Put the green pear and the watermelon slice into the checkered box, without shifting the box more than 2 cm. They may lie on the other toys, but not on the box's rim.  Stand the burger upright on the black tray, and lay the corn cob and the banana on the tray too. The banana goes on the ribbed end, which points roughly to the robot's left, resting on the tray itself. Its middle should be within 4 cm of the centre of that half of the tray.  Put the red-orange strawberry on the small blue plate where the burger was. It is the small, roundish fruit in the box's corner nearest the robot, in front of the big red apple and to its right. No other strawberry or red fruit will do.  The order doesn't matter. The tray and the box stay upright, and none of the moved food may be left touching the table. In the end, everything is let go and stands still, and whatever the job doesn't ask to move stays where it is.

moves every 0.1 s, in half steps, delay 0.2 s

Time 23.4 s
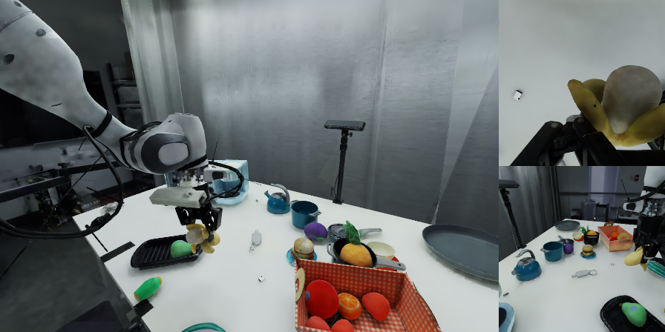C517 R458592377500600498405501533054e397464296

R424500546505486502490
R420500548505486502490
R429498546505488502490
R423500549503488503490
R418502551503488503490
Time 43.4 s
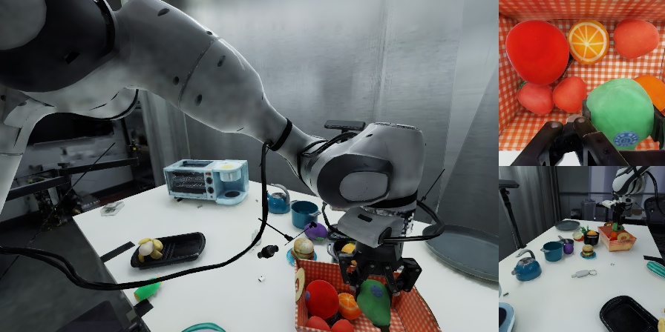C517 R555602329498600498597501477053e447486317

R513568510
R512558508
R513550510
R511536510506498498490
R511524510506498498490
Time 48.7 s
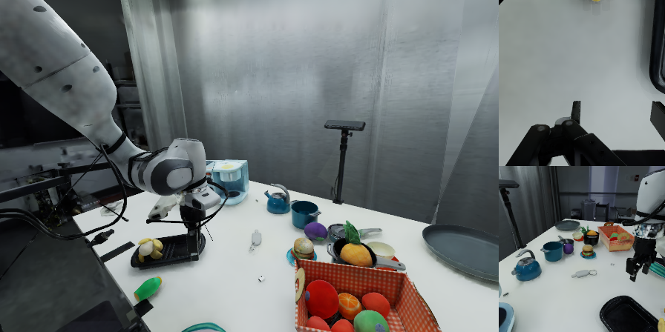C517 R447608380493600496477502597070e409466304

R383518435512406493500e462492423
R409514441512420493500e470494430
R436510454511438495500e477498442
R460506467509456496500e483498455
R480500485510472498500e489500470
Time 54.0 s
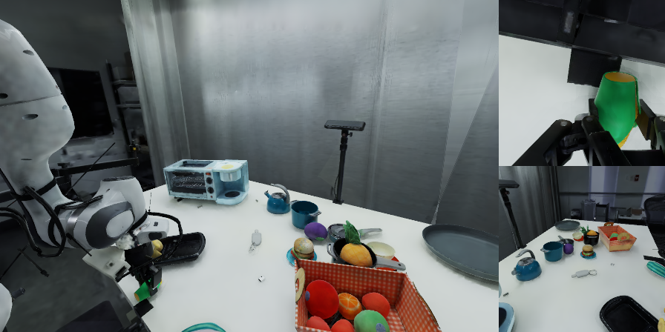C517 R417626366500600500413500549041e404466305

R498452501500498500460
R500428504
R499408507
R500404524498496501490
R500408539
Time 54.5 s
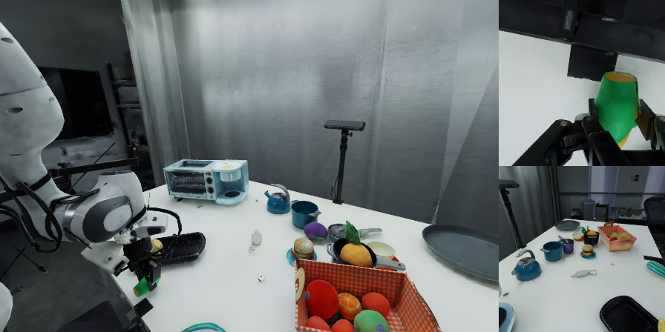C517 R417621367500600501413500549041e403465299

R502422560
R503438573
R505454583494496502490
R505466587492496501490
R506478593492496501490
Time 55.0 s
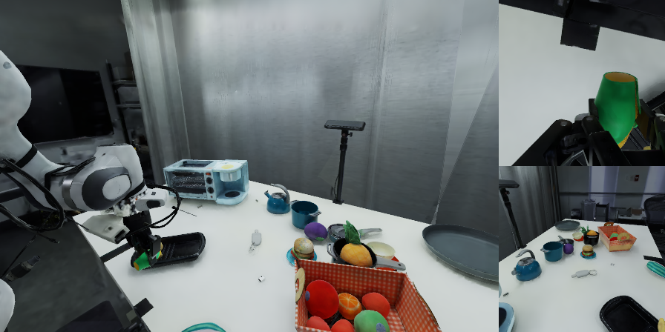C517 R417605375501600503412499547041e400464286

R505488598490496502490
R505498602490496502490
R504502605490498502490
R505512607490498502490
R503520608490498502490
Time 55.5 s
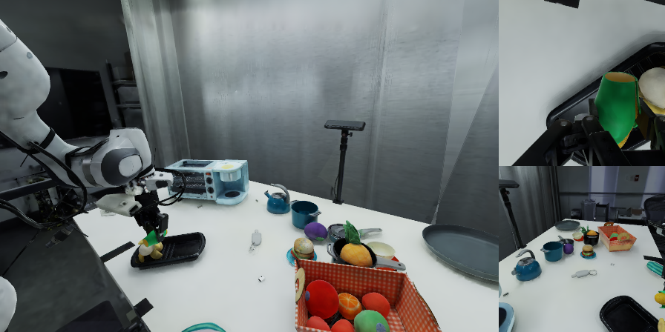C517 R418598391501600505411499545041e401464293

R503542601489498500490
R502560595489498500490
R501584574489498500490
R503600557489498500490
R503608542494498501490
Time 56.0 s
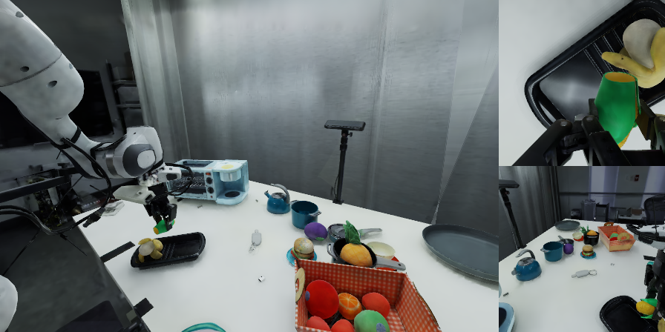C517 R418600406500600503410499544041e403467308

R505610533
R505596526
R505580522
R505566522
R504558520
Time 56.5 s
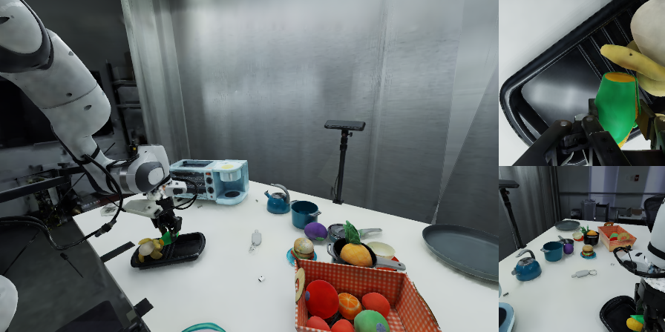C517 R418615410499600501410499543041e406472323

R504544520
R505534517
R505524517499498498514
R505520517499498498513
R505518515499498498513
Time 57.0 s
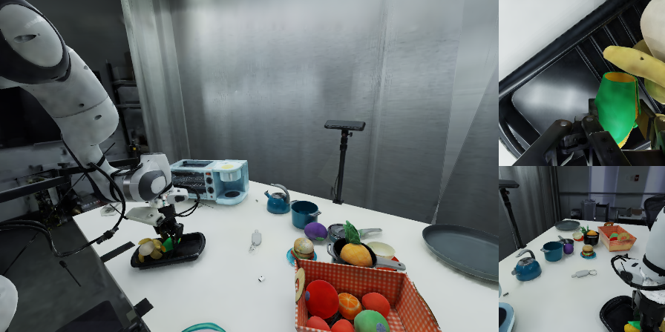C517 R418621410499600500410499543041e407474328

R505518515499498498507
R506502513
R504482509
R502458506
R502438499
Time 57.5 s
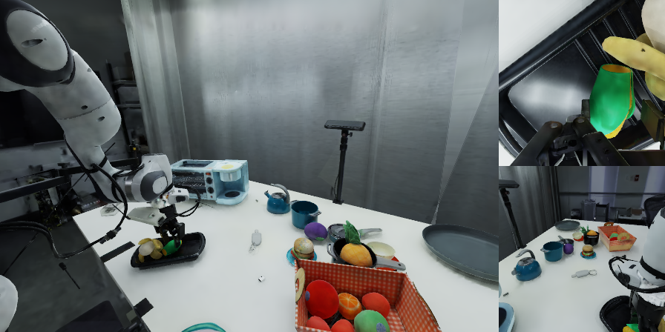C517 R418622412499600501410499543054e407475329

R500428491496500500534
R499424483496500500534
R500440480496500500531
R499458478496500500523
R500474476494502501514
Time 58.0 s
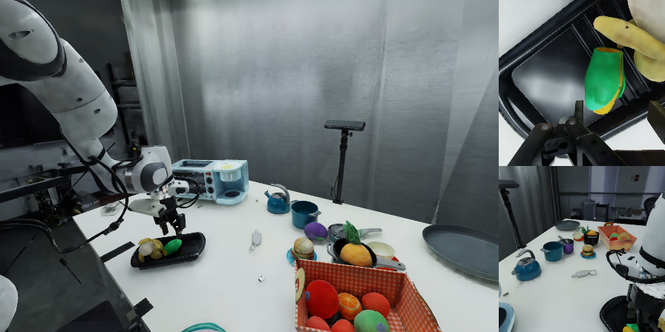C517 R418615415500600502409499542070e406473326

R500484474494502501505
R499488477494502501500
R500488480
R500490485
R500492489
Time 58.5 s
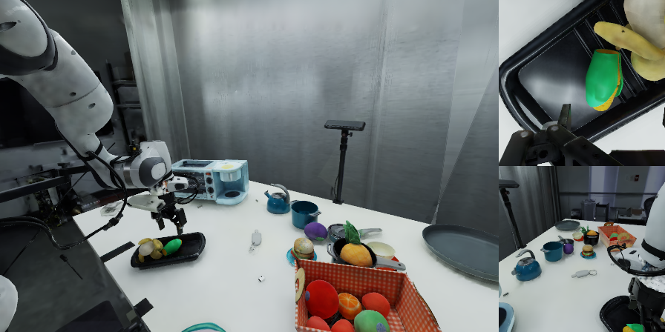C517 R418612414500600501409500542088e406472323

R499496494
hold
hold
hold
hold
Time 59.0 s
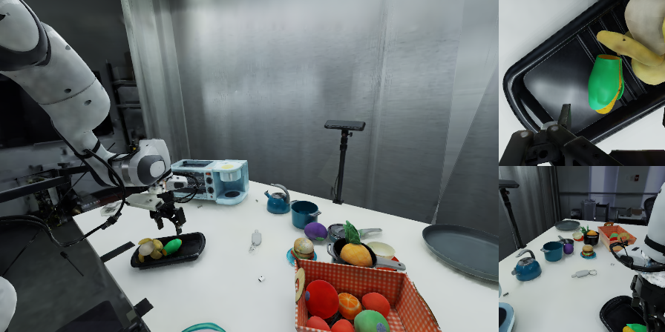C517 R418610412500600500410500543088e406471321

R502502504
R502502504
R502502504
hold
hold
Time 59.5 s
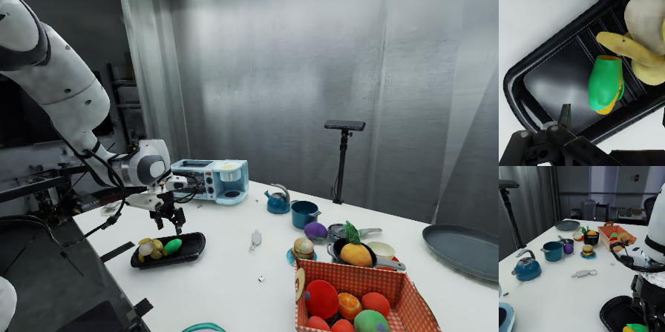C517 R418610412500600500410500543088e406471322

hold
R517502510500502500500e506504508
R563498525500512500500e520510520
R634494542500528500500e541522534
R716492555500544500500e571536552
R792494550498556501500e600552564
R730504538496542502500e581546556
R761508518496548502500e600558555
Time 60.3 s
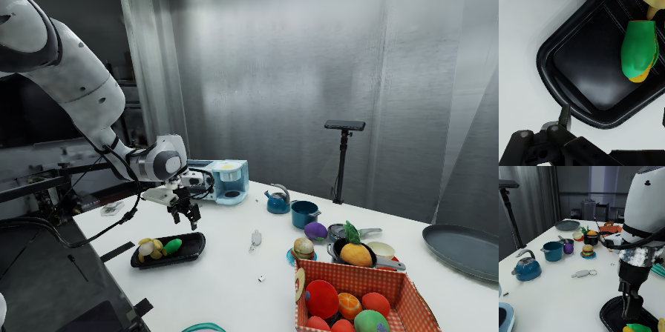C517 R438607416500600501417499556088e411473323

R787510489497552503500e616568546
R721508491497540503500e592558536
R757508458497546503500e609566525
R764510429499548503500e614572512
R695510448499536503500e587560510
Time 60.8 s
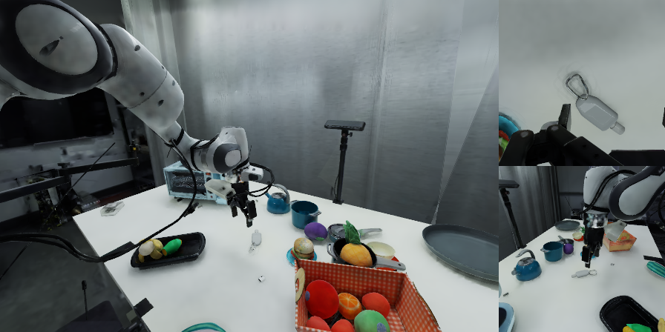C517 R490605412501600501441500581088e429480328

R696510428499536503500e590562502
R667512432500532504500e580560498
R632510447500526504500e565552500
R582510473502516504500e544540505
R536512502502508504500
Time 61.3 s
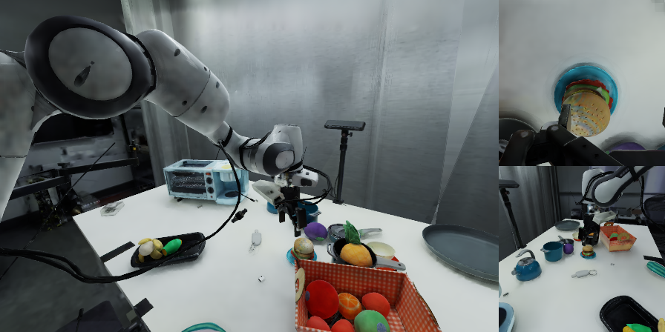C517 R529605395501600500463501593088e444488326

R505510522
R494508527
R495508524
R496508521
R496508517
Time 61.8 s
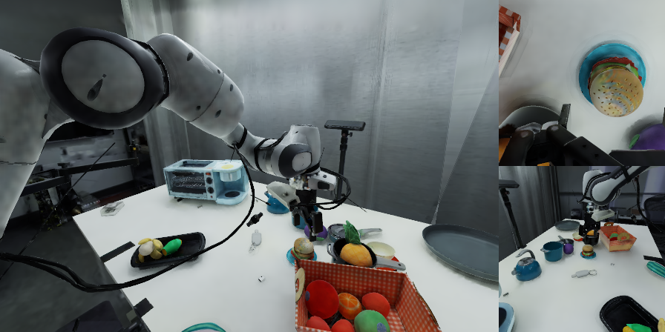C517 R537605391501600500469501595088e449491325

R500506511
R502504504
hold
hold
R501498497
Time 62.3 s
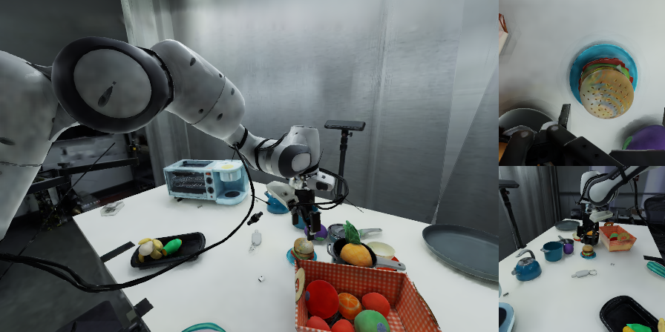C517 R536606394500600500469500595088e449493327

hold
hold
hold
hold
hold
hold
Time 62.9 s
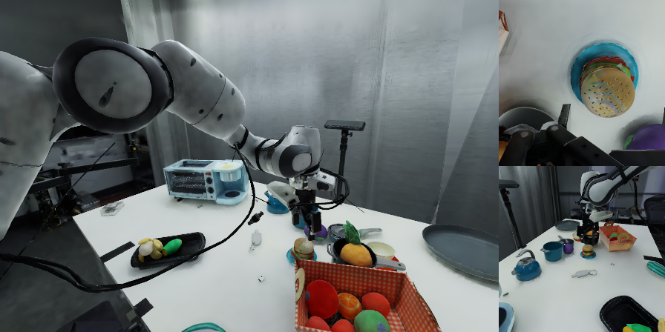C517 R536606394500600500469500595088e449493327

hold
R497522499
R497542499
R497546499
R501552502
R504550505
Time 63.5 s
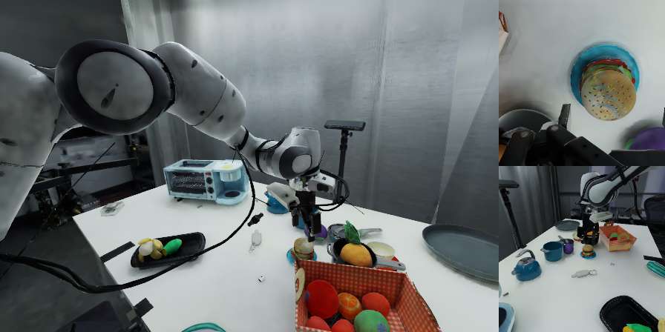C517 R536608393499600500468500595088e450494327

R508544508
R508538508502500495500
R508528508504500494500
R509524507504500494500
R509522507504500494500
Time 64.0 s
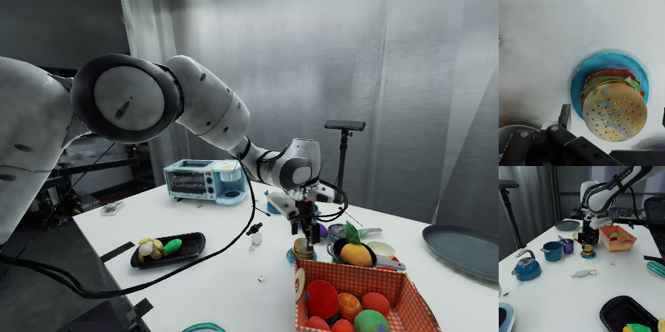C517 R535616393497600498468501595088e452497329

R509524505504500494500
R509526505502500495500
R507524506502500495500
R509518505502500495500
R509512507504500494500
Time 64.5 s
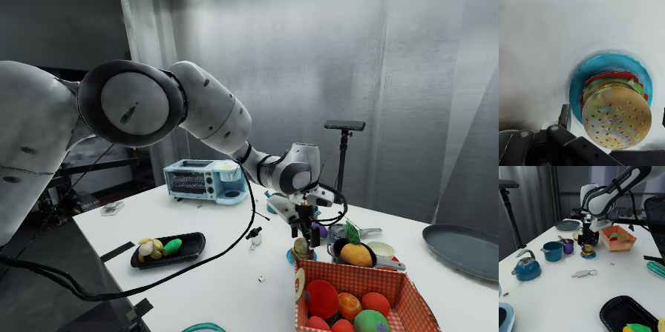C517 R535619393497600498468501595088e452498329

R509508507504500494500
R509506507504500494500
R509506507504500494500
R506506504
R503506501
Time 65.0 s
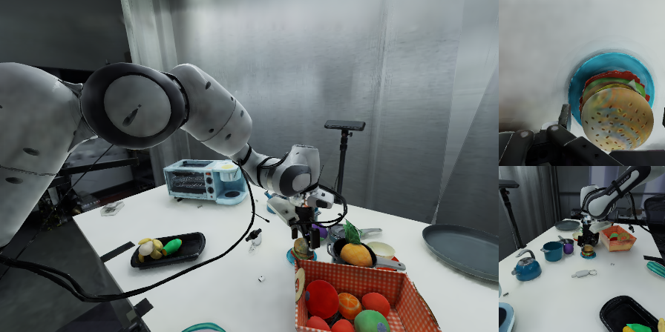C517 R536620393498600499468500595088e453499330

R499504498
hold
hold
hold
hold
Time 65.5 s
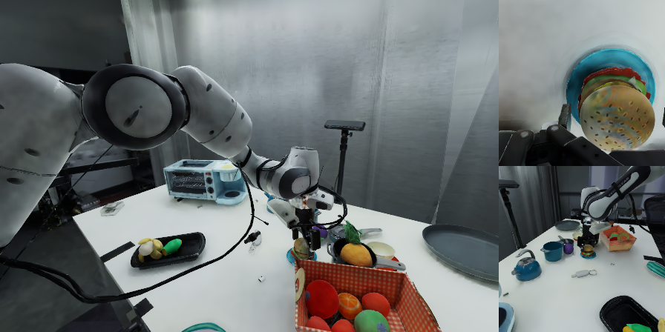C517 R536621394500600500468500595088e453499330

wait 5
R499496498498500501460
R499496498498500501460
R499496498498500501460
R499496498498500501460
R499496498498500501460
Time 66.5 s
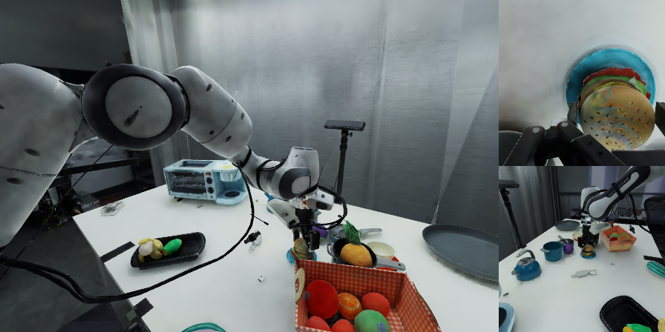C517 R536621394500600500468500595072e453499330

R497498499498500501460
R497474499498500501460
R497448499498500501460
R488426498498486501490
R480410500498470501490
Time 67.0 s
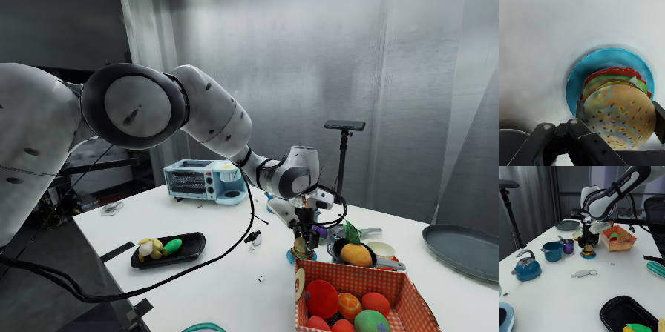C517 R536620394500600500468500595063e452498330

R458418503498456501490
R436432504499450503490
R416454502499446503490
R406470499499444503490
R402482499499444503490
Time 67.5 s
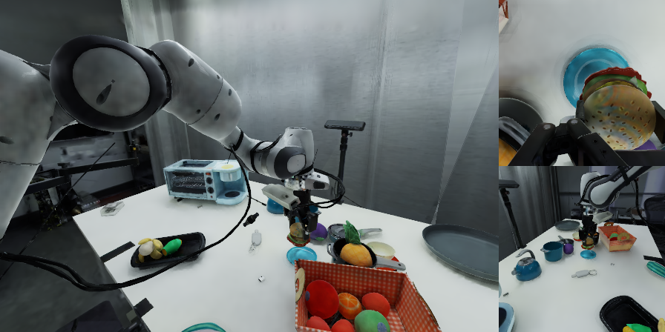C517 R532607396501600500450501586063e447491327

R402486501501442502490
R405490502502442499490
R410492504504442498490
R410494504505444496490
R413494505505444496490
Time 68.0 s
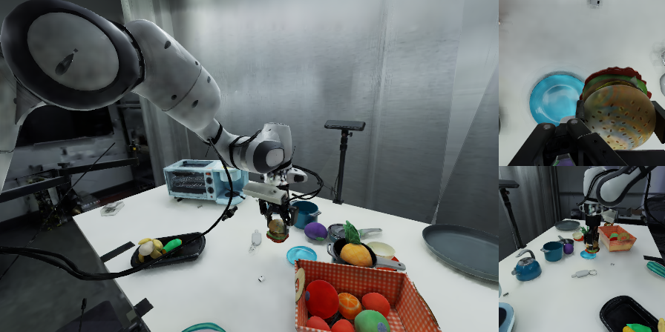C517 R515604397498600498423500564063e440484323

R413494505505444496490
R412494508506442498490
R414492509506442498490
R414492509505442496490
R417492510505442496490
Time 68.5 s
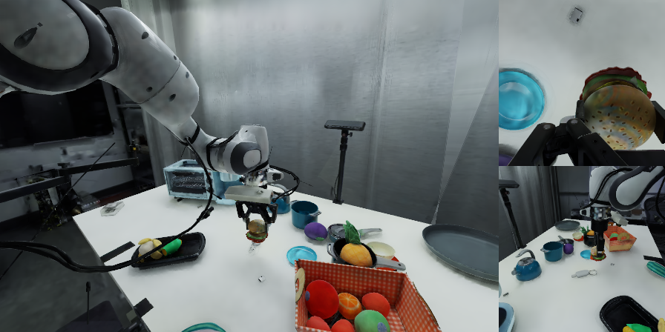C517 R497604399498600498406499533063e433478320

R415492511505444496490
R416492512505444496490
R416492512505444496490
R418492512506442498490
R418492512506442498490
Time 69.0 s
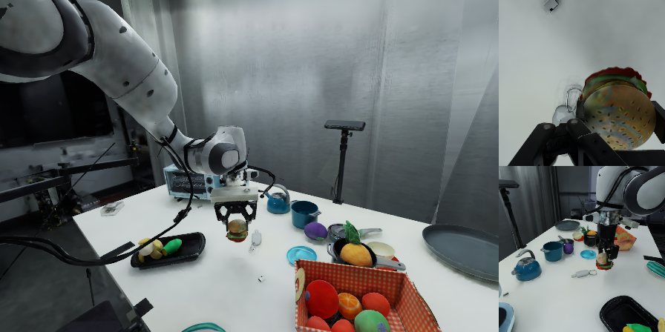C517 R480603401498600498400498498063e427474318

R419492514507442497490
R419492515507444497490
R418492516507444497490
R418490516507444497490
R416492517506444498490
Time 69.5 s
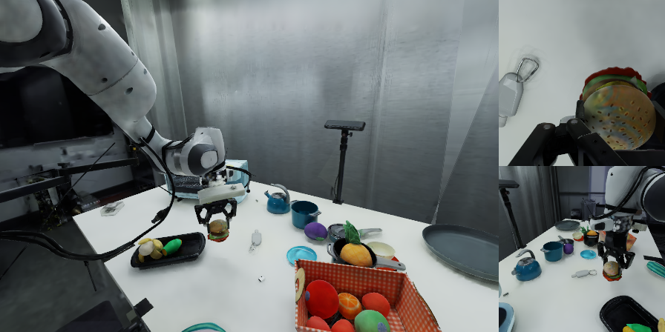C517 R464603402498600497407498463063e421472316

R416494517506444499490
R417498519506444499490
R419504520508444499490
R421516519508444499490
R426526519508444499490
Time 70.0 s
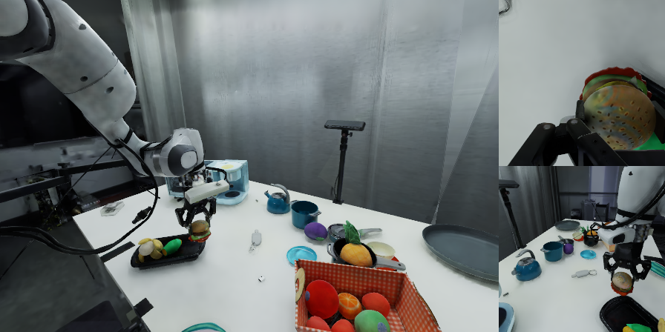C517 R447604404499600496426497433063e416470315

R442544517506446499490
R460558518506448499490
R478562520507464501490
R490562522506478504490
R497558523506490504490
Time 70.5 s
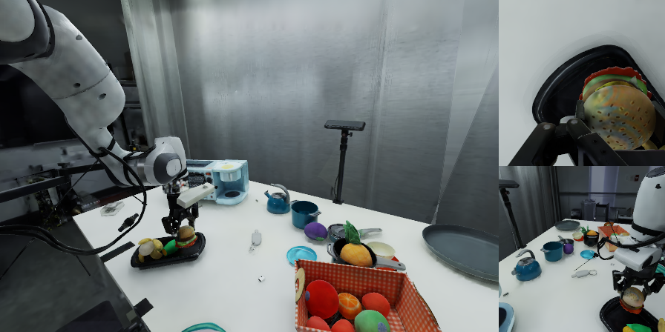C517 R435610404501600497452498412063e414470317

R502552525506494504490
R502536525508498503490
R501522528507500501490
R501512528507500501515
R501504528507500501515
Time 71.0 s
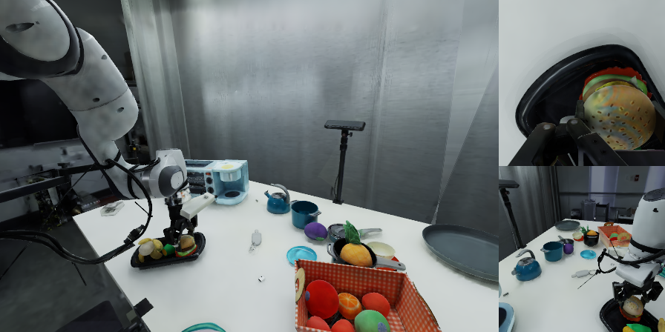C517 R434618403500600497459497409063e419473321

R501502528507502501515
R501502528507502501509
R501482523
R500462515
R498442510501502502482
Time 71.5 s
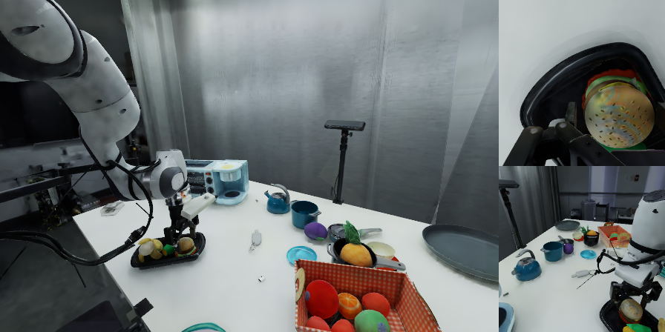C517 R434618405500600499459499409078e419473321

R494426502499500503482
R494436492498500501485
R496452486496498502494
R498472479
R497484477
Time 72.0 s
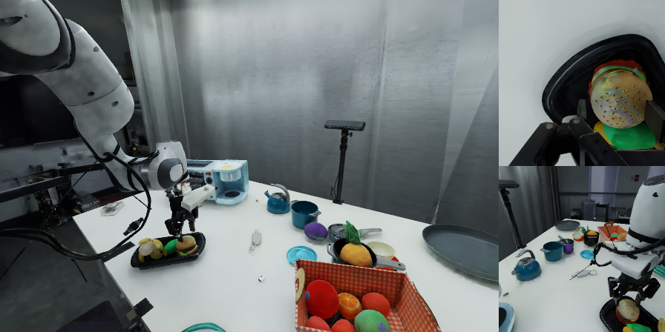C517 R435611409501600502458502409060e417472319

R495490478495500504500
R495490478
R497490482
R498490486
R498494490
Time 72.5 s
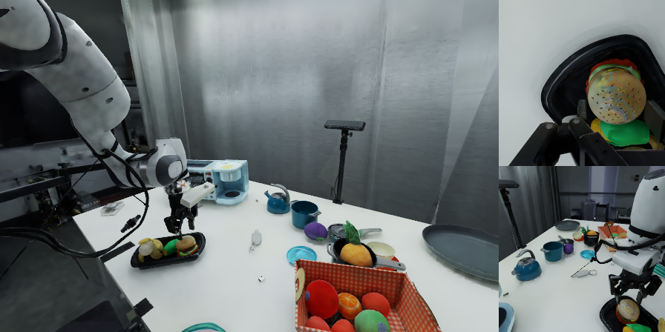C517 R434610408500600501458500409060e415471318

R498496494
hold
hold
hold
R502502504
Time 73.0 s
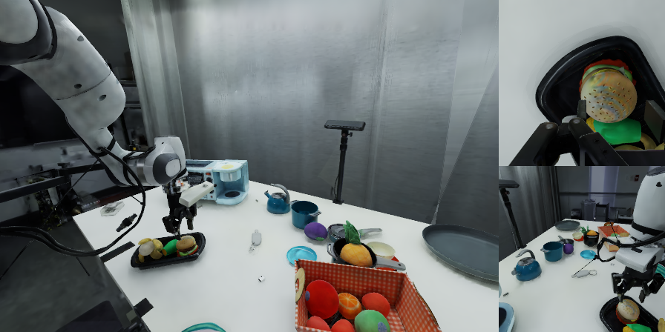C517 R434608406500600500458500409060e414470316

R502502504
R502502504
R502502504
R502502504
R502502504
R502502504
R512500503500506500500e506502504
R549496503496522502500e518506507
R605488500493548503500e537512510
R668478490487578506500e560520513
R725474470483602507500e583528514
R766472444478622510500e603538516
R695486457484592509500e584534518
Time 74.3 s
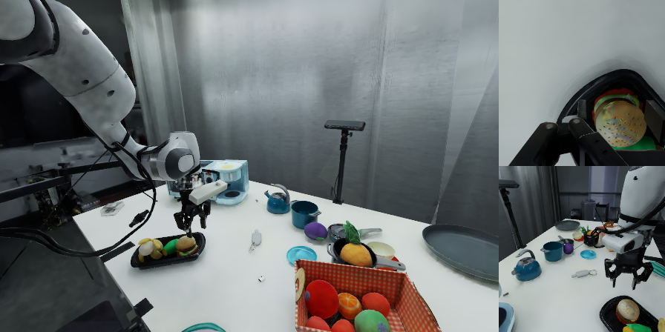C517 R450605403499600496438497421060e418471315

R706486432480602509500e591540515
R714482396475618509500e597546508
R745468346469638509500e608552497
R686478382476602506500e586544497
R681476358475602507500e588548492
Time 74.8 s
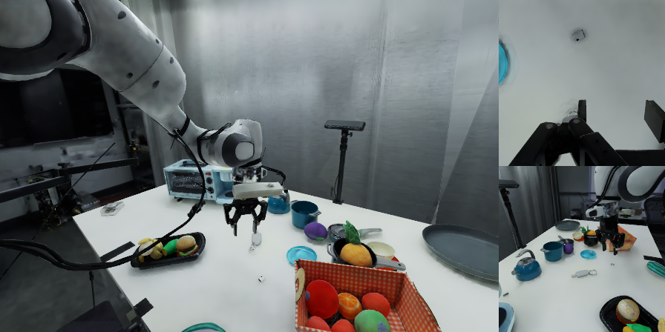C517 R494598385489599488403487480060e431475315

R661476343472608506500e587552489
R655468319467614505500e586554482
R641466317467606505500e582552478
R609472344472588506500e571548482
R573484401477564503500e555542491
